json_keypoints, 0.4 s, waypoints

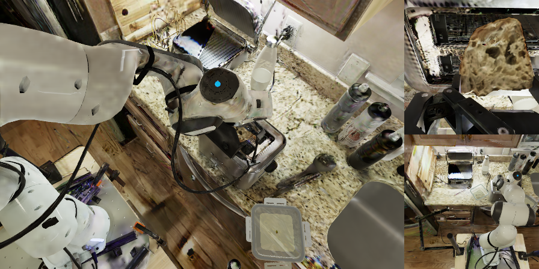R 565 -152 221, 44 0 -90, 2 100 0, 81. Camera 196 -345 872, 32 35 -88, 73 -68 0
{"arm": {"points": [512.5, -151.7, 329.2, 564.6, -202.4, 221.2, 566.1, -101.6, 221.7]}}

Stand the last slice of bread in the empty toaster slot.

{"arm": {"points": [497.8, -150.8, 342.4, 526.0, -202.1, 226.3, 527.5, -101.8, 225.7]}}
